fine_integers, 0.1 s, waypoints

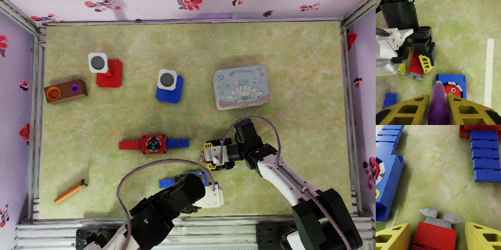R 272 -45 13, -12 80 -58, 99 14 -1, 47. L 197 -16 160, 13 -53 -84, -99 -9 -9, 13. Camera 307 20 862, 9 0 -100, -2 -100 0
27160,-4538,1261,-15180,-17342,-7657,4682,19657,-1628,16000,20069,-18755,6798,1330

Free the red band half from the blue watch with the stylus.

27082,-4574,4341,-14867,-17679,-8572,4569,21667,1756,18339,19999,-18615,7565,8
